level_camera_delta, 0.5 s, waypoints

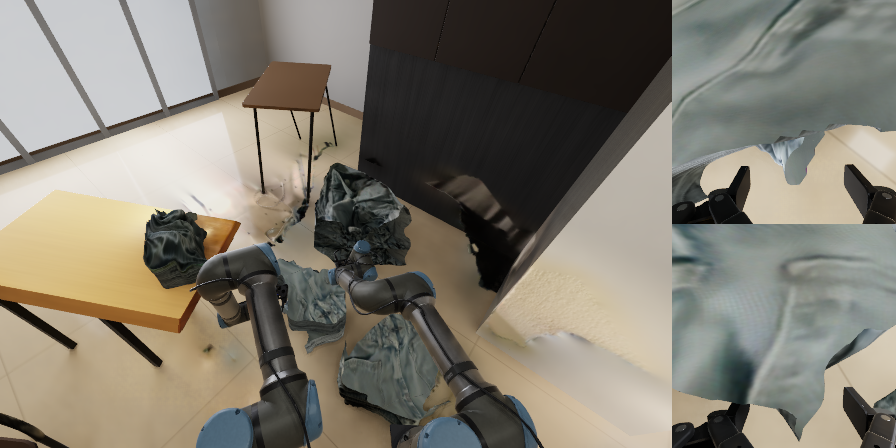R 83 1374 896, -27 96 0, -32 -9 94, 87. L -237 1374 754, 26 95 18, -1 19 -98, 88. Camera 1515, 2 72 70, 100 -3 0

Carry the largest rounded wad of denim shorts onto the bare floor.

R495505504507478501501 L495499486500486500500
